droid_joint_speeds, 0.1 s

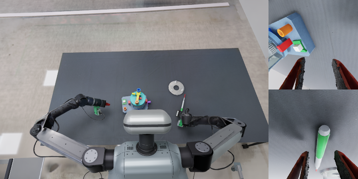R joints -2 118 -37 -71 -92 -74, 307 -327 31, 43 -17 -89, 36 93 -1, 30. L joints -23 112 -60 -1 47 152, 380 263 124, 14 -54 -83, 33 81 -48, 36. Camera 23 44 1189, 40 1 -92, -3 -100 -2

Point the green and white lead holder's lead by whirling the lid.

[-0.14, 0.09, -0.21, -0.23, 0.04, -0.02, 0.68, 0.00, 0.00, 0.00, 0.00, 0.00, 0.00, 0.60]
